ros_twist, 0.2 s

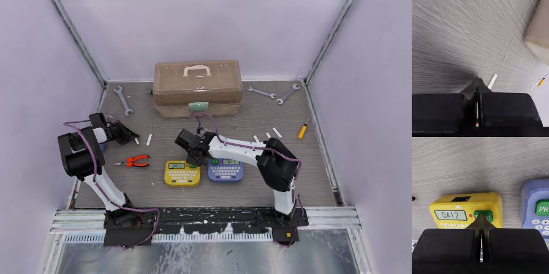R 222 52 69, 36 16 -92, -17 -96 -24, 0. L 391 341 18, 60 -38 -70, 37 -65 67, 0. Camera -171 -9 972, 50 1 -87, -1 -100 -1

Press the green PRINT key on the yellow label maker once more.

right_twist: {linear: {x: -0.032, y: -0.054, z: -0.081}, angular: {x: -0.30, y: 0.17, z: 0.01}}
right_gripper: {position: 0.000}
left_twist: {linear: {x: 0.001, y: 0.003, z: -0.011}, angular: {x: 0.01, y: 0.00, z: -0.01}}
left_gripper: {position: 0.000}
